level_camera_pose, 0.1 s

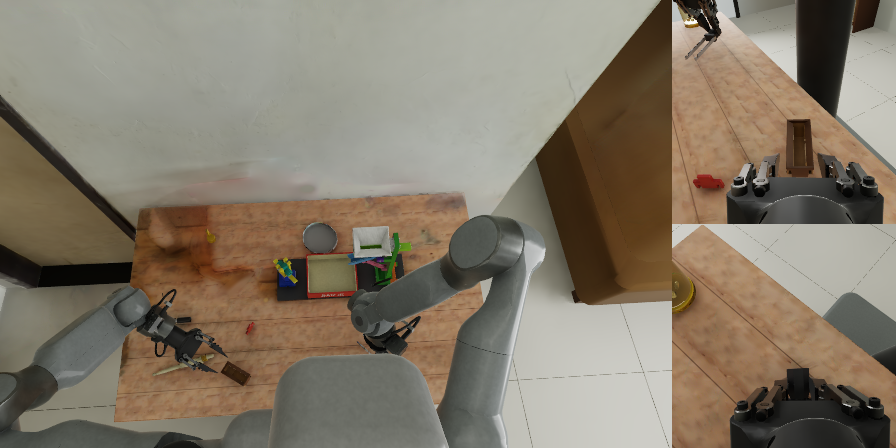R 158 1223 170, 25 94 -23, -70 1 -71, 25. L -307 1197 175, 68 64 -35, -47 1 -88, 46. Camera 1272, 0 90 44, 100 0 0
R539806292525594477430501429025 L423799294568564465453501412046

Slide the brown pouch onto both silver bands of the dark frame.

R539806292524594477430501429000 L425802292568564464452501412045
